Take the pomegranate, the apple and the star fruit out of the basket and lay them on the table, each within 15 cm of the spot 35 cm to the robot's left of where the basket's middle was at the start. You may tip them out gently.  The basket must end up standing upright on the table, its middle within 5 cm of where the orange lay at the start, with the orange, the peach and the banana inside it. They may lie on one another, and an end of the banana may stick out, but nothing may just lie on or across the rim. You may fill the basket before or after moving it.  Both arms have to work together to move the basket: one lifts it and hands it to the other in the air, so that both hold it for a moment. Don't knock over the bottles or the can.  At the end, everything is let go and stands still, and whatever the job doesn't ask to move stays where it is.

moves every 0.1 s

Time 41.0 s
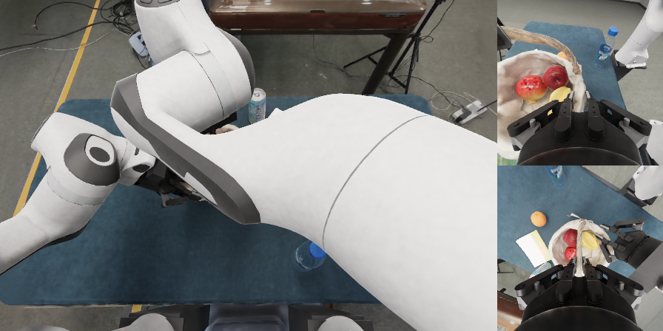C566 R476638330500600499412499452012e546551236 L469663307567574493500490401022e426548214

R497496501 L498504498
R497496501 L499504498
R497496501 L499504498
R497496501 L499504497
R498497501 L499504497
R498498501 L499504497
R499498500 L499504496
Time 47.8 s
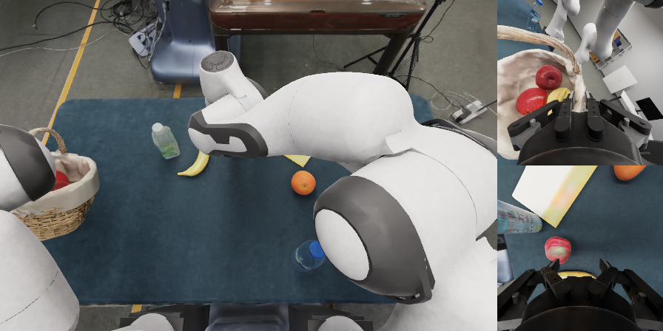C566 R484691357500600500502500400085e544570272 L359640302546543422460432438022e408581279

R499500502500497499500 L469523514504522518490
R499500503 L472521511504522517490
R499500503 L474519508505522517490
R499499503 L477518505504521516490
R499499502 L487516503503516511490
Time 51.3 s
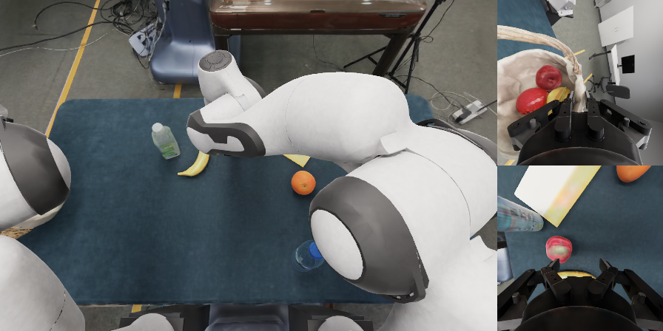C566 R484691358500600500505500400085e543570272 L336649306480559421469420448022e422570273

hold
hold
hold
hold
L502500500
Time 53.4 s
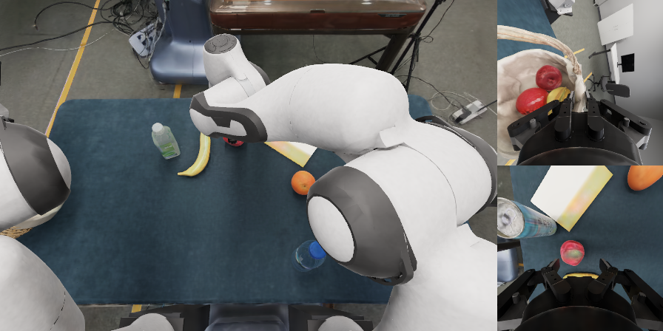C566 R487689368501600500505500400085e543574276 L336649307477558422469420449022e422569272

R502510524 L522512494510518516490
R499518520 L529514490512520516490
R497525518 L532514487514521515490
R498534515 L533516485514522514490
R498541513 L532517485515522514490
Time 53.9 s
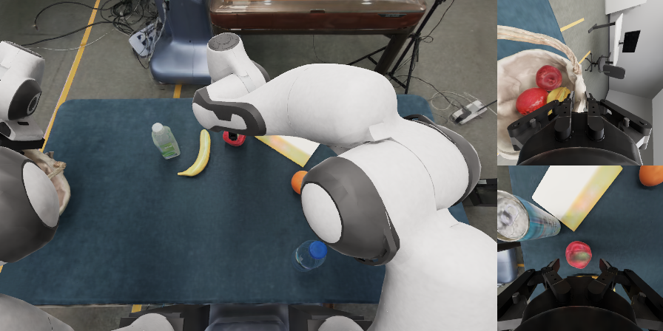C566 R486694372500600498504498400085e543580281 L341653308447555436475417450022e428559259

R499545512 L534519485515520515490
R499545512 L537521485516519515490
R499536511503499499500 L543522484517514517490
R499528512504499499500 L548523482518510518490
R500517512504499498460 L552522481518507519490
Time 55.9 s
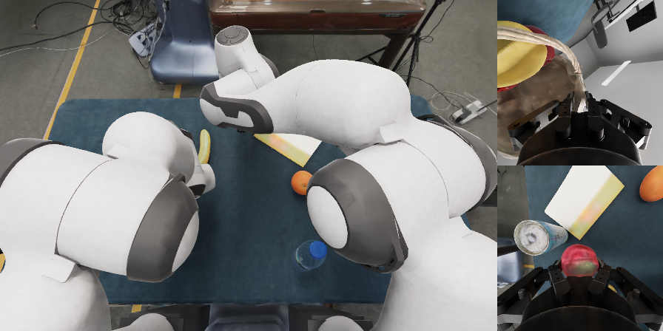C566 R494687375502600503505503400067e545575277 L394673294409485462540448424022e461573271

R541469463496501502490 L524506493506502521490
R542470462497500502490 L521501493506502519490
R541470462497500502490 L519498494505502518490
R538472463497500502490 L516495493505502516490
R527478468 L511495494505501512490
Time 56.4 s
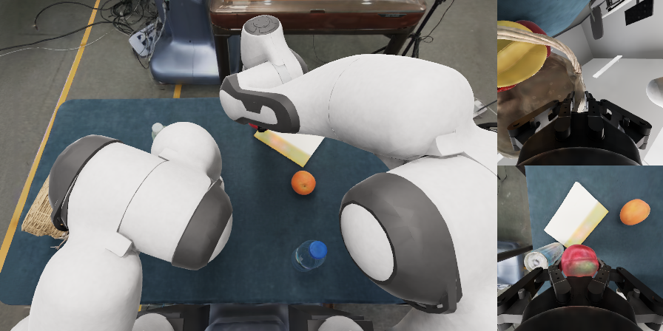C566 R509678369501600502505502400067e551566269 L401673293413469462548458423022e469583276

R522481470 L507497494504501508490
R518484471 L504498494504501505490
R516486473 L502497494504502504490
R516487474 L502497493504502504490
R515488475 L501497493503502504490
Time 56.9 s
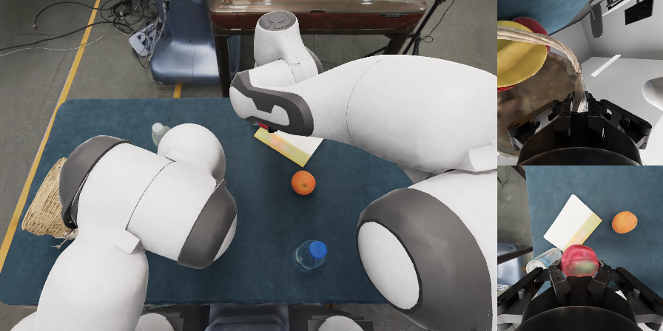C566 R515674366501600501506501400067e553562263 L402673293414467462549461422022e470585277

R513489476 L501498494502501503490
R511490477 L500498495
R510490478 L499499496
R509491478 L498499497
R509491478 L498499498
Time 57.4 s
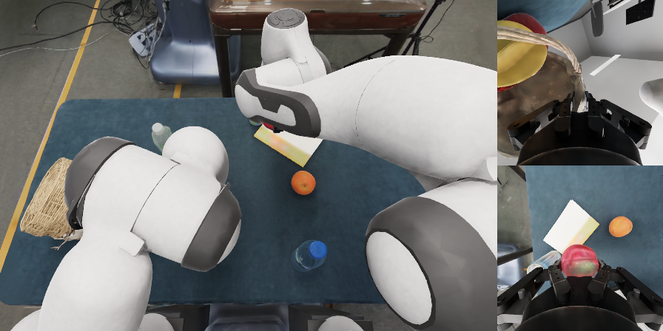C566 R519672365501600501506501400067e553560261 L403672292414465462550464421022e472585276

R507492479
R506493480
R504494481
R503495482
R502496482
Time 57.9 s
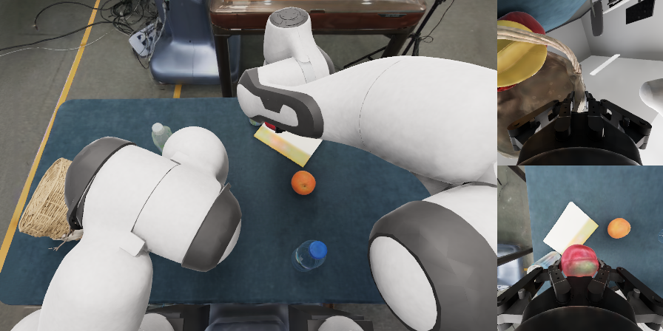C566 R520671364502600501506501400067e554559260 L403672291414465462550464421022e472585276

R502496482
R503496484
R502496488
R501497493
R500499498
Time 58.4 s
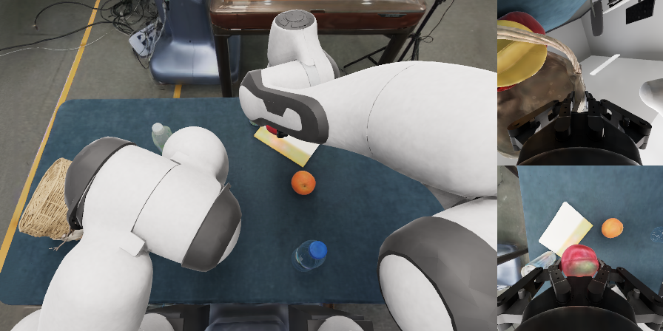C566 R521669359500600499505499400067e554557256 L403672291414465462550464421022e472585276

hold
R499502503
R499503504
R499503504
R499503504
R499503504
R499503504
R499503504
R499502504
R499502504
R499500504
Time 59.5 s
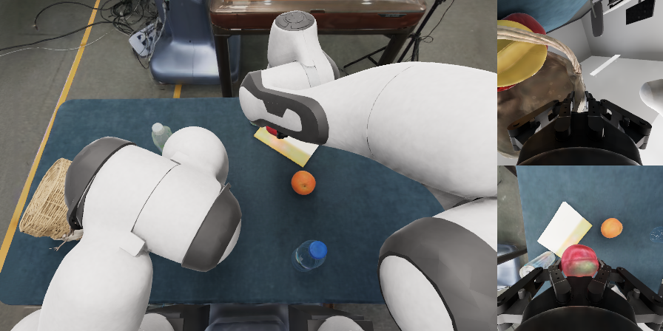C566 R521670359500600499505499400067e554557256 L403672291414465462550464421022e472585276

R499500504
R499499503
hold
hold
hold
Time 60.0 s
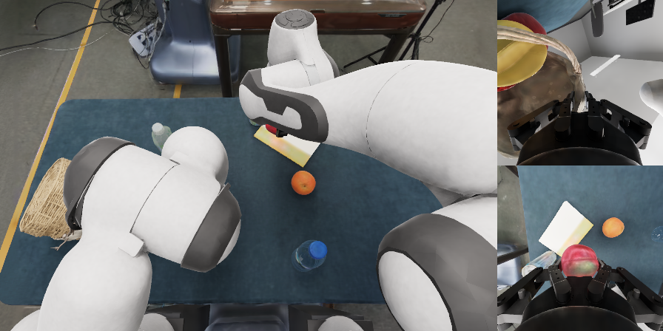C566 R520670360499600499505499400067e554557257 L403672292414465462549464421022e471584276

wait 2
L491496501499500495490
L482492503498500491490
L472486505497501486490
L464480506497501483490
L460477505497500481490
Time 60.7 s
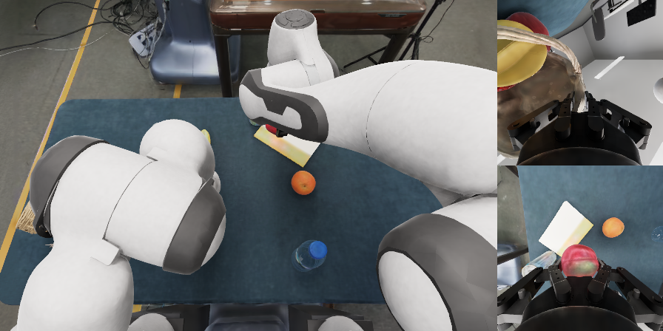C566 R520670360499600499505499400067e554557257 L396670294411475463545455423022e466578273

L459476503497500480490
L461476503497501479490
L464476503497501479490
L466472503497502479490
L467467504496502478490
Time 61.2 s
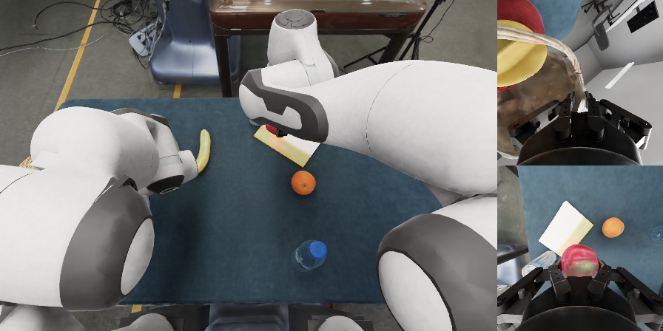C566 R520670360499600499505499400067e554557257 L382661296408496462533442426022e450562261

L474471503497502482490
L475469503497502481490
L475467504497503480490
L477469504497503482490
L480467505498502479490
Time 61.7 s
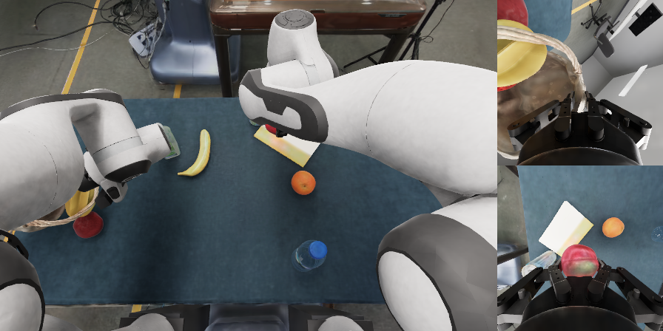C566 R520670360499600499505499400067e554557257 L373649297410517460519433429022e435551242

L483466505498502476490
L493469507499501474490
L502472508499499473490
L516479509500496472490
L526485510500494472490
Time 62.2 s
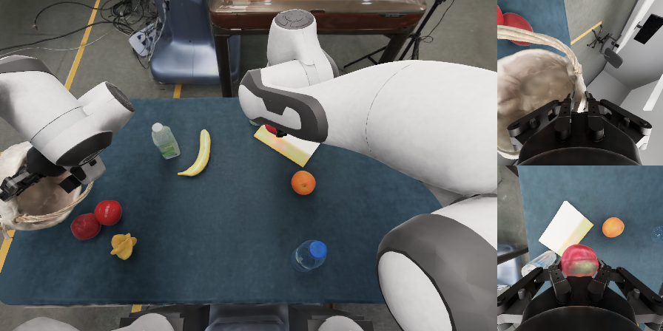C566 R520670360499600499505499400067e554557257 L373639298422545457497429430022e425548224

L533489511500493473490
L536491511500493474490
L538492510499493474490
L539491509498492474490
L540493507498492474490
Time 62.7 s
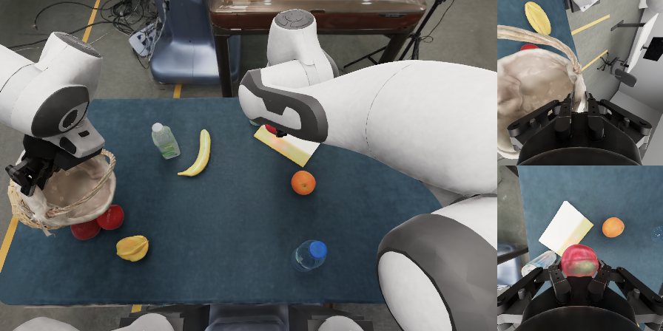C566 R520670360499600499505499400067e554557257 L387638300447570452479434427022e423548220

L540494507498492474490
L542498507499492474490
L543501507498492474490
L545505507498493475490
L546508507498493475490
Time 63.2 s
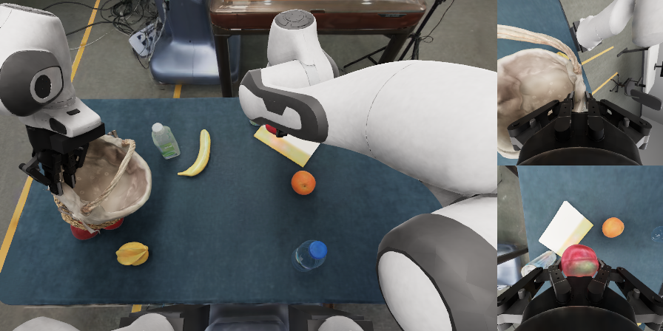C566 R520670360500600499505499400067e554557257 L402639300481584449466445423021e423548220

L547513507497493475490
L547517507497493476490
L533515509498495483490
L532520510498496484490
L536525510499495483490
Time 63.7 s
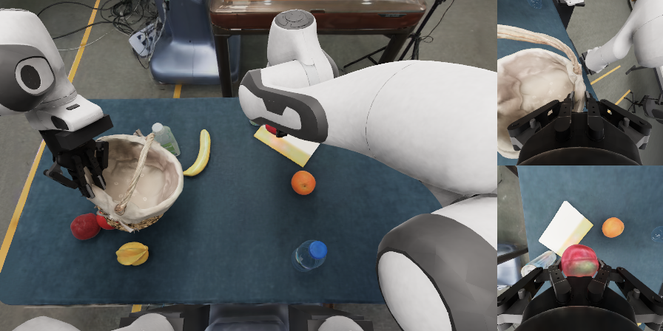C566 R520670360500600499505499400067e554557257 L418642300510585448458456420021e422549222

L533524509499496485490
R497493494 L535527507498496484490
R494486489499500500490 L537529506498495482490
R493483487 L533526507499495484490
R488473481498500502490 L533528506499495485490
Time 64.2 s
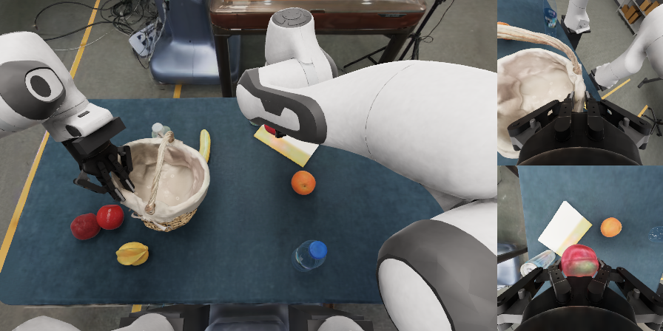C566 R519668358500600499506499400067e554557255 L431649300532580449455466418021e423549225

R484466475497500503490 L534529504499495485490
R481462471497500504490 L536530503499495484490
R478462466497499504490 L536532501499496484490
R476465463497499504490 L535533500499496485490
R475468461496499504490 L535534500499496485490
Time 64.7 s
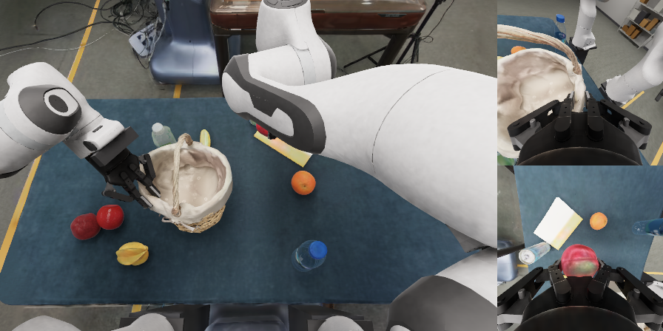C566 R513655349498600495506495400067e552553246 L444657299552571452454476415021e425549229

R482478470497499504490 L525527502499497490490
R481484469497499504490 L526529500499497490490
R479489467496499504490 L529531499500496489490
R478492465496499504490 L530531498500495488490
R474495461496499504490 L530533496499496489490
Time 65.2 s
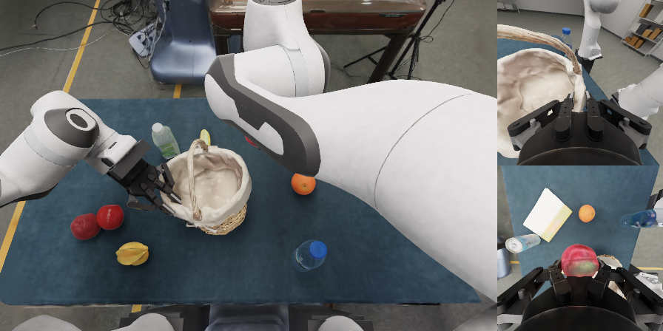C566 R506650338495599490508491401067e551550237 L455665297565561455455484412021e427549234

R473497460497499504490 L527532496499496490490
R475498461497499504490 L524530498499497492490
R483498471498500503490 L517525501500498495490
R486498475498500503490 L512521503500499497490
R488499479498501503490 L509517504500499498490
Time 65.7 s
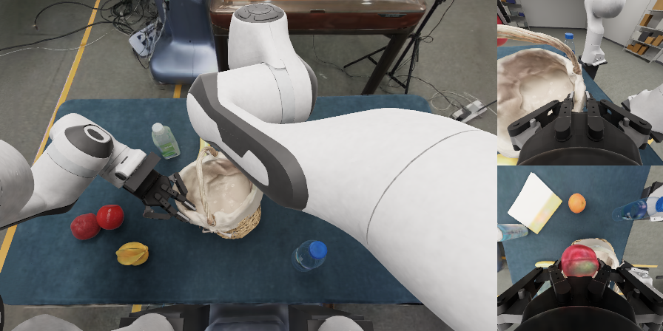C566 R499650327493599487510488401067e550549231 L462671295573554457456488411021e431551240

R487499480498501503490 L508515504
R487500482 L508514503500499499490
R488499483 L507514503
R490498486 L506514503500500499490
R490498487 L505513503
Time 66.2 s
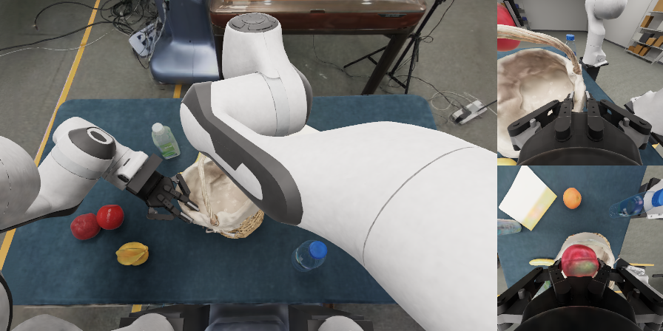C566 R496650322492599486511486402067e550549229 L464672295574552458457489410021e431551241

R490498488499501502490 L504513504
R490498488 L503512504
R490498488499502502490 L503512504
R492498490 L503511504
R493498492 L502511503
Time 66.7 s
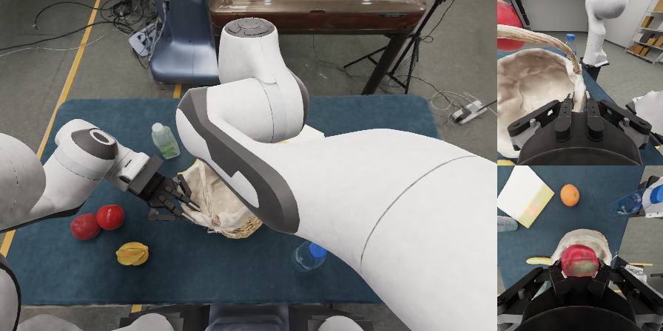C566 R495651320492599485512486402067e550549228 L464673295575551458457490410021e432551243

R495497494 L501508503
R495497495 L500504504
R495497495 L499500504
R495497495 L499498504
R496498496 L499497502
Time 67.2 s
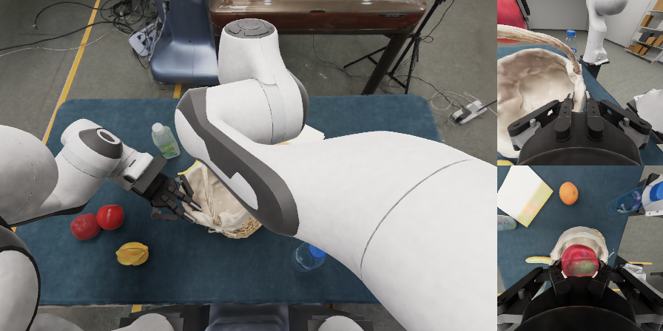C566 R494650319491598485511486402067e550549227 L465676295574552457456489411021e434552245

R498498497 L500497500
L500497498
L500497498
R502500502 L500497498
R501501502 L500497498
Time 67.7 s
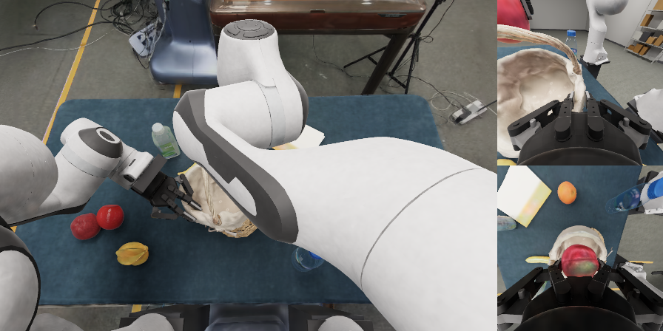C566 R493650318490598485510486401066e549549226 L465676296574553458456489411021e434552245

L500497498
L500497498
L500497498
L500498498
L500498498
L500498498
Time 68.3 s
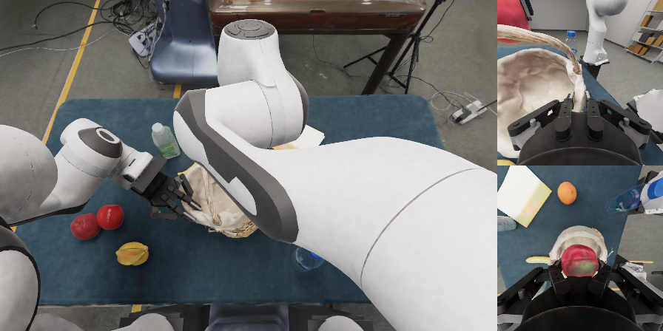C566 R493650318491598485510486401066e549549226 L465675296574552457456489411021e434552245

L500498499
hold
hold
hold
hold
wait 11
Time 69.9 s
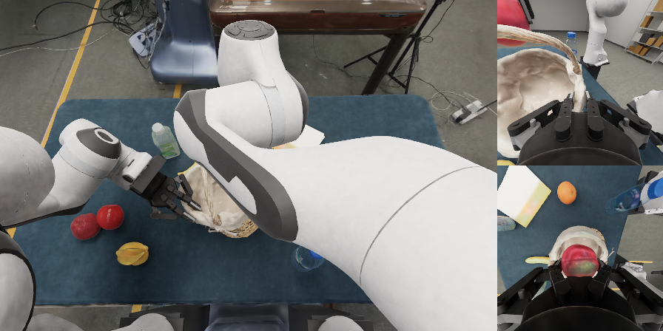C566 R493650318491598485510486402066e549549226 L465675295575552458457489410021e434552245

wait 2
R495509501
R491518501
R488532497
R487543492500500499490
R489547488
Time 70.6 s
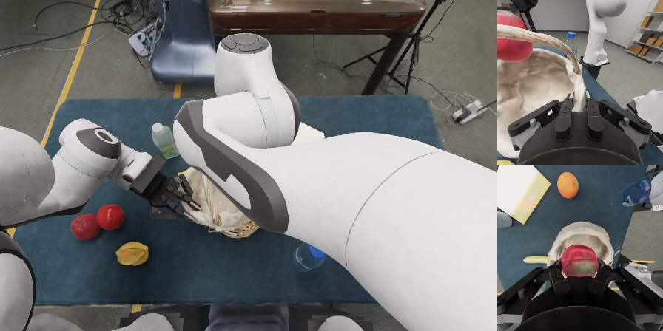C566 R490658319489598485510486401066e549549230 L465675295575552458457489410021e434552245

R492546487
R496542488
R499539490502500497490
R501536491502499497490
R502535492502499496490
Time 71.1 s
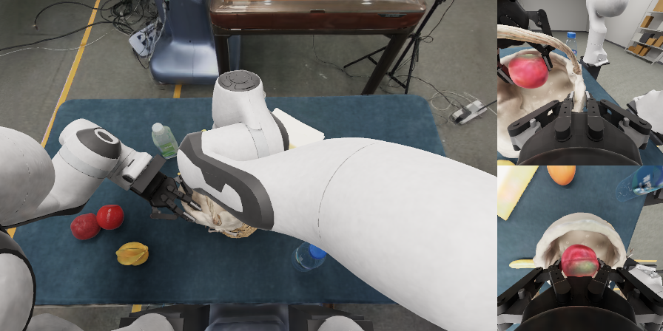C566 R487673315488598484509485402066e548551237 L465675295575552458457489410021e434552245

R503529493502499496490
R503522494502499497490
R503514496502499497519
R504507497502499497519
R505503498502498497519
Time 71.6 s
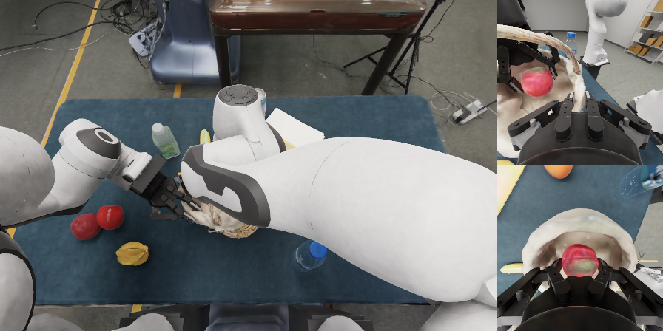C566 R486679314488598484509485402079e547552241 L465675295574552458457489411021e434552245

R505501498502498497512
R505501498502498497500
R505501498502498497500
R504501498502499497500
R503501497
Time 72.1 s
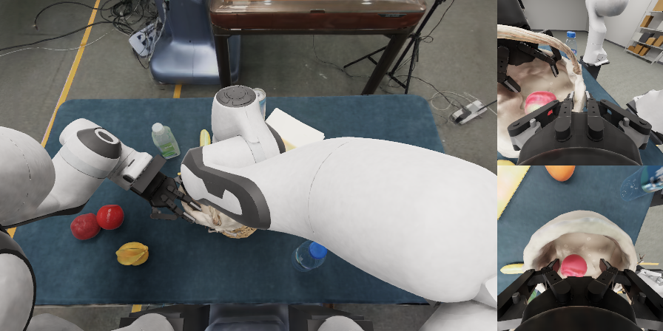C566 R487680314490598485510486402085e547552241 L465675295574552458457489411021e434552245

R502500497
R502499498
R502498499
R502498500
R505485500
R507472500
R509458502
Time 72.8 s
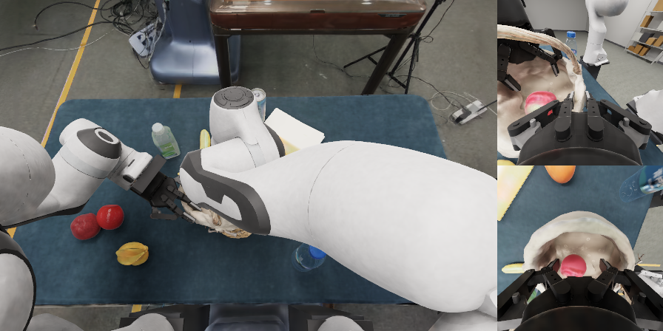C566 R487678314492599486510487401085e547551239 L465675295574552458457489411021e434552245

R510447504
R511438508
R511434510
R520445512499500502500
R529457512
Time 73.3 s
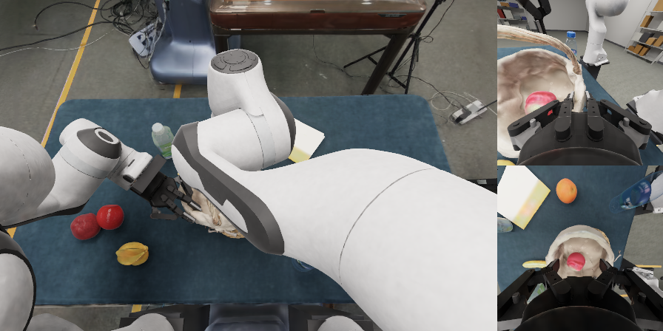C566 R493658317495599489508490401085e549549227 L465675295574552458457489411021e434552245

R530472510499499503500
R534492509499499503500
R536507508500499502500
R539519506500499501500
R534519504
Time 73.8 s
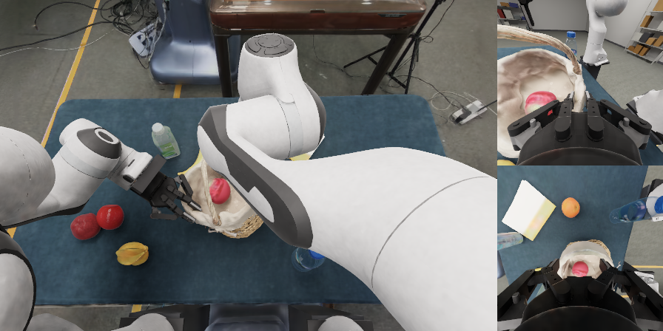C566 R505656321495599491505491401085e550548224 L465675295574552458457489411021e434552245

R536521505502498500500
R537522506503497499500
R541524508503497499500
R535520506502497499500
R535522506502497500500
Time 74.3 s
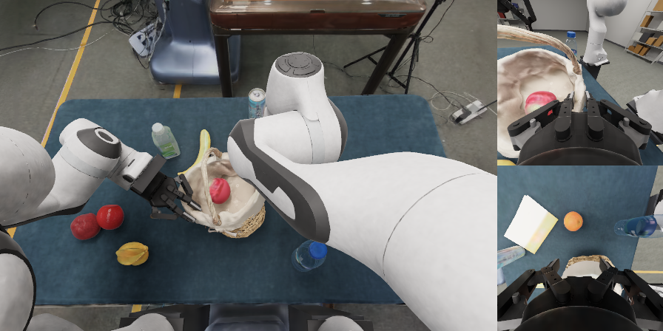C566 R518664323497600494504495400085e551548225 L465675296574552458457489411021e434552245

R534526507502497500500
R536531509502498500500
R530527508
R528532508500497500500
R527535510500497500500
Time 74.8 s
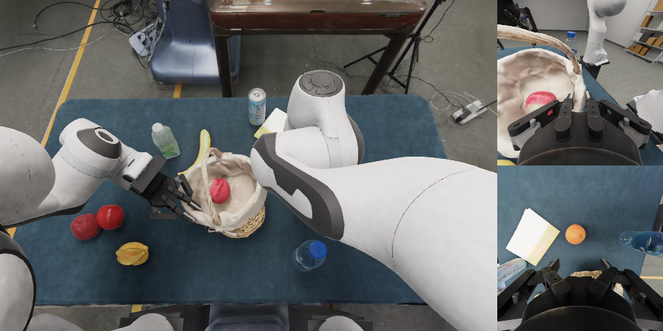C566 R529673325500600499503499400085e553548227 L465675296574552458457489411021e434552245

R527538511
R523534509
R520531509499497501500
R517527509
R514524508
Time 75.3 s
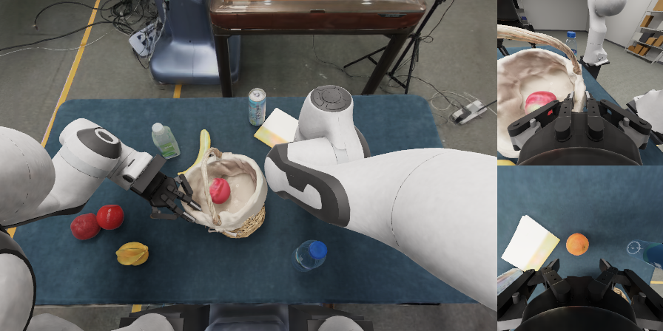C566 R536682327501600500503500400085e554549234 L465675296574552458457489411021e434552245

R513522507
R512519507499498501500
R511517506
R510516506
R510515506
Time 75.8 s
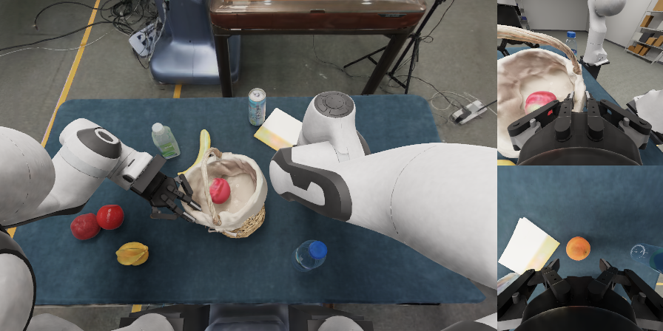C566 R539686327501600501503501400085e555550237 L465675296574552458457489411021e434552245

R510516506
R510516506
R509514505
R508512505
R507510505
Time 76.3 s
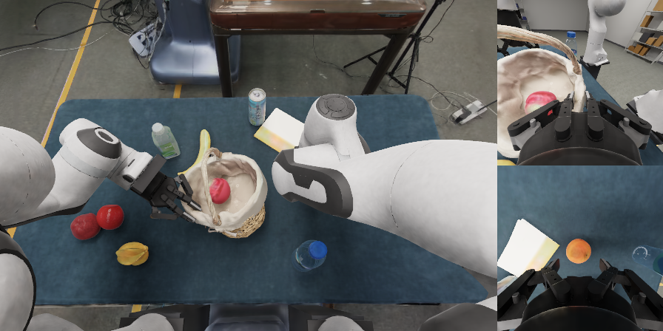C566 R540689328501600501503501400085e555551240 L465675296574552458457489411021e434552245

R506508505
R506508505
R506508505
R505507505
R503506505
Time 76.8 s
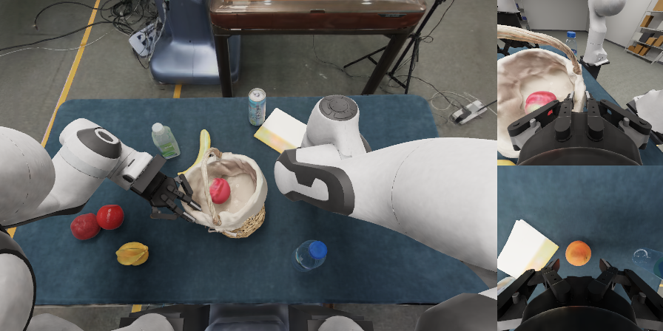C566 R542690328500600500504500400085e556551241 L465675296574552458457489411021e434552245

R501503505
R499500504
R498498503
R498498501
R499498499
